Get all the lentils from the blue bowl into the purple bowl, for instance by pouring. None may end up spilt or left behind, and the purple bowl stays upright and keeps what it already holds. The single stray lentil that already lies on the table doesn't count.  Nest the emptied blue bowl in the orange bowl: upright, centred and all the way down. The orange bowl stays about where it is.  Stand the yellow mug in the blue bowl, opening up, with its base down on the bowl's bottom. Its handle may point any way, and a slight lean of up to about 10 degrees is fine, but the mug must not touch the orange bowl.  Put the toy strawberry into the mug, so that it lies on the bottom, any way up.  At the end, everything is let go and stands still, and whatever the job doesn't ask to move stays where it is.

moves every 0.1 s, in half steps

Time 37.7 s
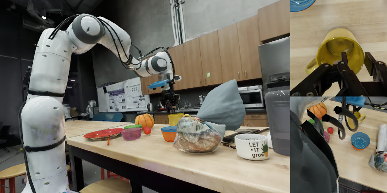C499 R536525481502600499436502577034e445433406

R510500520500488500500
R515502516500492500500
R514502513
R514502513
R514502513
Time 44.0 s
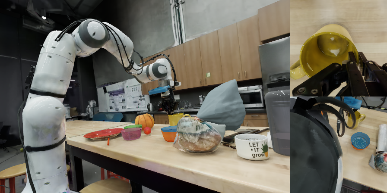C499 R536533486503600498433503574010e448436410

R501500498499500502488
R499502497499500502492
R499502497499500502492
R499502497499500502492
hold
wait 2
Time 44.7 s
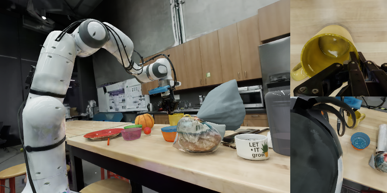C499 R536533486503600498433503574008e448436410

hold
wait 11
R497486496
R496468494
R490436475499498497492
R486406460501498494492
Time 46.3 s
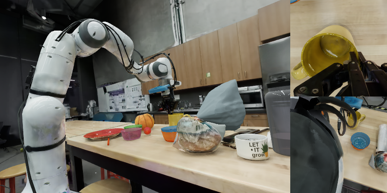C499 R535531484500600496433503574008e447435409

R478388439501498489492
R474378421502498486492
R465394406501496485492
R460416399501496485492
R465440412501496485492
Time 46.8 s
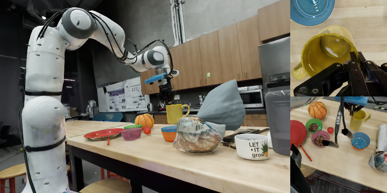C499 R531517471503600495434506575008e438429401

R465460412501496485492
R467470416501496485492
R470476419502496483492
R483476443504494482492
R488478452504494482492
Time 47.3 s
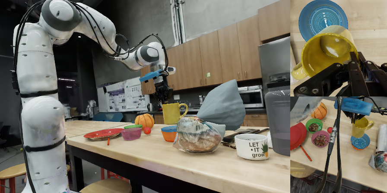C499 R525516457504600492434509575008e428425393

R492480461506494483492
R496480462506494483492
R499480466506494483492
R500478471506496483492
R502478477506496483492
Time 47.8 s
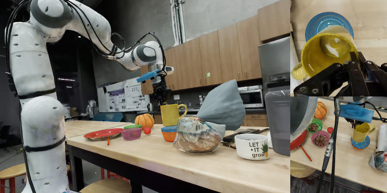C499 R523517450505600491434510575008e423424389

R502476481506494483492
R504476482506494483492
R506476483506494483492
R507476486505494485492
R509476491505496485492
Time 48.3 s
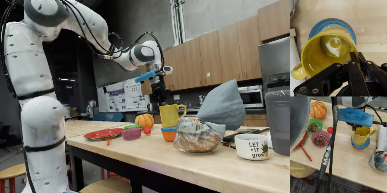C499 R521517447506599491434511574008e420424387

R511476496505496485492
R513476500505496485492
R514474502505496485492
R516474503505496485492
R516474503505496485492
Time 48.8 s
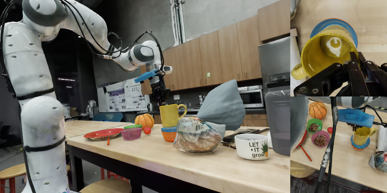C499 R522517447508599491434512574008e419424386

R510476503506496487492
R504484500504498491492
R500492500
hold
R502504501
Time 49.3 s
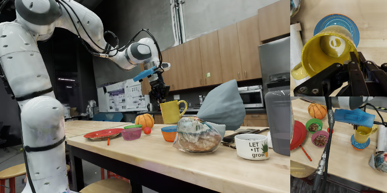C499 R522514446513599494434513574008e416424384

R504504502
R504504502
R505502503
R505502503
R505502504
R505502504
R505502504
R505500504
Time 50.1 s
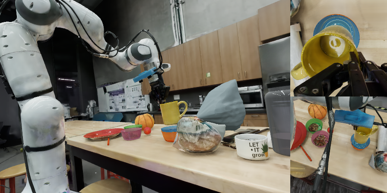C499 R522515446513599494434513574008e417424384

R503498504
R503496504
R501496503
hold
hold
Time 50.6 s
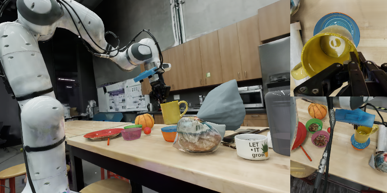C499 R523514447513599494434513574008e417424384

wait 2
R496510498
R496520498
R495542497497500501492
R494558495496500498492
R494558495
R493556497
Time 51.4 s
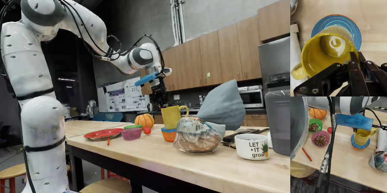C499 R523521446512599492433514572008e419424386

R490546497
R492538498
R492530498500504496492
R493526497
R492524498
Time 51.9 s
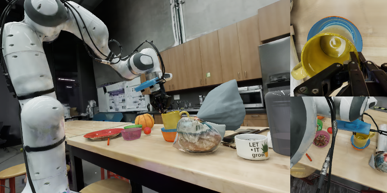C499 R523527446513599491432515572008e421424387

R494522499
R494522499
R494524499
R494522499
R494518499
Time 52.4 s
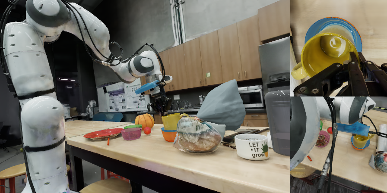C499 R523530446513599491432515572008e422424387

R494512499
R492510498
R492510498
R492508498
R492506498
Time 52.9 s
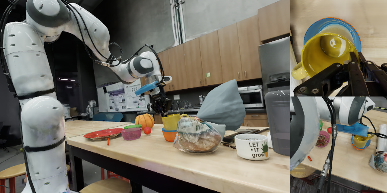C499 R523530446514599491433516573008e422424387

R491506496
R493506497
R493506497
R493506497
R493506497
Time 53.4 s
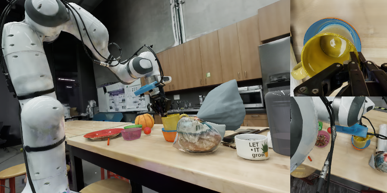C499 R522530446515599492434516573008e421424387

R495506497
R495506497
R495506497
R495506497498500504520
R495506497498500504520
R495506497498500504520
R503496504499500502511
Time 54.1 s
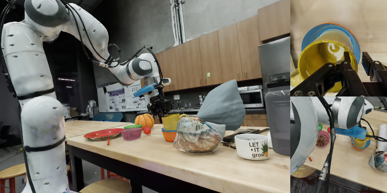C499 R521533445514599491434516573027e421424387

R508488506
R510488507
R508488506
R506490505
R503496504
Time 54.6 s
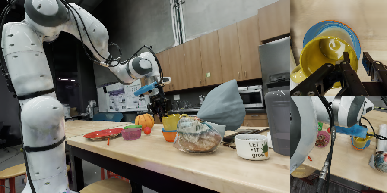C499 R522531446514599491434516573028e421424387

hold
hold
hold
hold
hold
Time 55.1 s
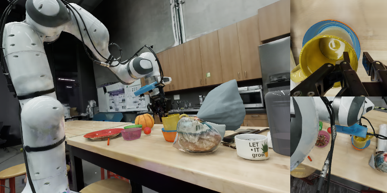C499 R522531446514599491434516573028e421424387

hold
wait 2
R499478502
R496458503
R483448527501490503533
R465448550504480506534
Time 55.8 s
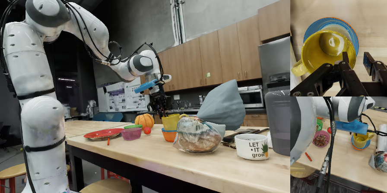C499 R521527448513599491433515572036e421424387

R460456556504476506531
R451474565504472506522
R449490569503470508512
R447500574505468509500
R448510577504468511500
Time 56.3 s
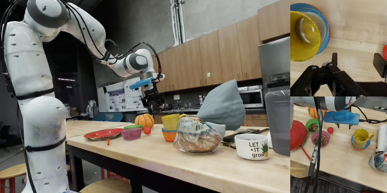C499 R512523462509600496421510561061e420424388

R451520579504468511500
R457526575502470510500
R470524559501476507500
R476522551501478507500
R481520544502480505500
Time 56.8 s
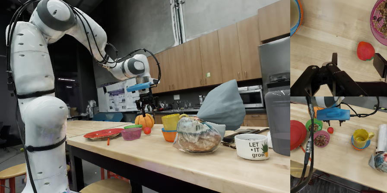C499 R504527474503600498412504548061e423425392

R483516541502482505500
R487514536503484504500
R490512531503486504500
R492510525502488501500
R494510522502490501500
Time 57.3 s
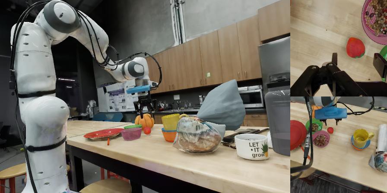C499 R500530479501600498409501541061e425425395

R494508522502492501500
R494508522502492501500
R494508522502492501500
R498506517502492501500
R501504512503494499500
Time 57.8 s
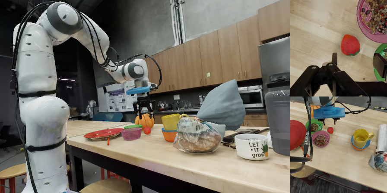C499 R499531482499600498408500538061e426425396

R503502508
R505500504
R505500504
R505500504
R503500504
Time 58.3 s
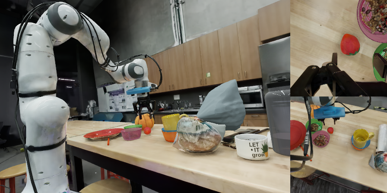C499 R499531482499600499407500537061e426426396

R503502504
R503502504
R504502502
hold
hold
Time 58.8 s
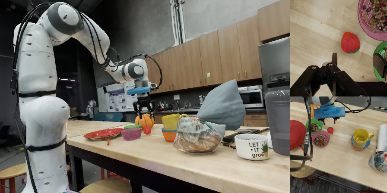C499 R499531483500600500407500537061e426426396

hold
hold
hold
hold
hold
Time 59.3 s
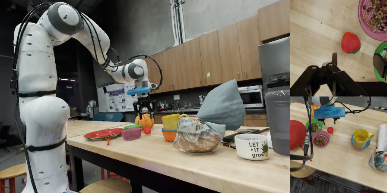C499 R499531483500600500407500537061e426426397

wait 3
R500510500
R500524500500498500500
R498546499
R499560502499496502500
R499562502
R501546503
